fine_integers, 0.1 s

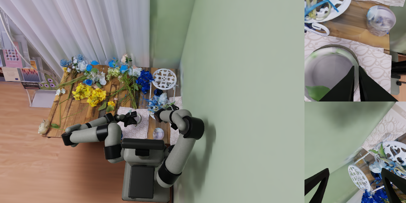R 313 -172 321, 56 -53 -64, -33 56 -76, 89. L 298 104 103, 2 -71 -70, -97 -17 15, 7. Camera -160 -37 1362, 46 1 -89, 6 -100 2
31324,-17158,32135,-7793,23998,-10456,8939,29838,10413,10340,19268,-15138,6536,678

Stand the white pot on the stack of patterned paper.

31330,-17156,32131,-7800,23998,-10456,9000,29721,10447,9525,19322,-15126,6658,0
